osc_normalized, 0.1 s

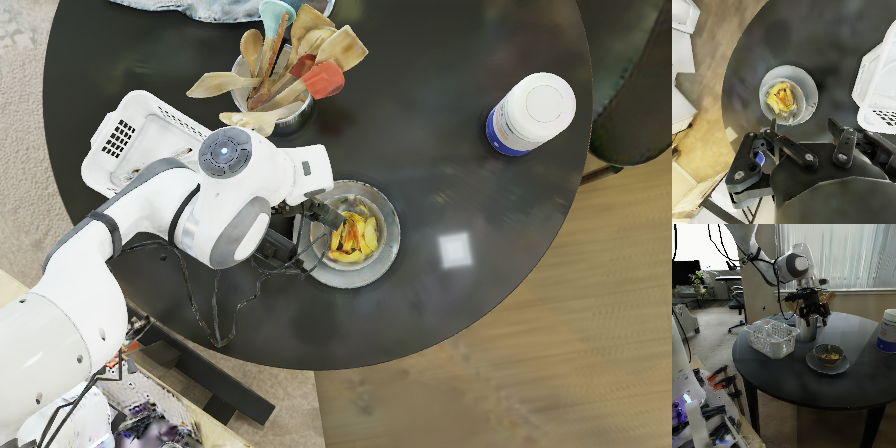R 562 -155 179, 4 -29 -96, -8 95 -29, 88. Camera 506 -248 1385, 5 4 -100, 57 -82 0

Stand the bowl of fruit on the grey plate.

[0.000, 0.000, 0.000, 0.000, 0.000, 0.000, -1.00]
